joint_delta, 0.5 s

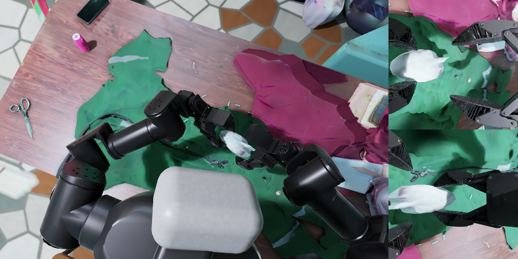R joints -33 -53 47 -143 -27 77 37, 314 -87 210, 9 46 -88, 98 -19 0, 85. L joints -16 25 -39 -116 -22 40 -77, 329 -36 172, -10 -66 -74, -99 16 -1, 49. Camera 137 23 1185, 17 7 -98, 37 -93 0

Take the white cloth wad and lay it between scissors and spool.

R500501500500500500500499 L599482620552617406677458
